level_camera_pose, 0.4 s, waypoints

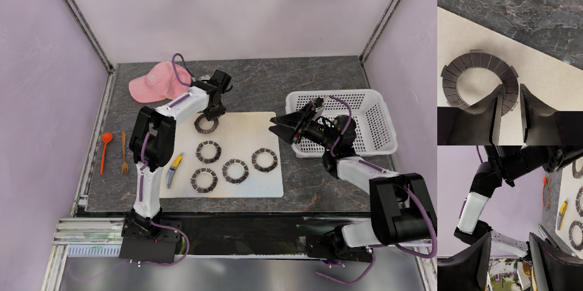R 127 716 435, -83 0 56, 1 100 2, 47. L -73 893 584, -11 89 44, 91 -9 40, 19. Camera 945, -6 89 45, 100 6 0
R532679359417500556501600502047 L482723396489589544591491540019

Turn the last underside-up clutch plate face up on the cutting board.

R522679362419496558501600508048 L494691390540568561568433530000
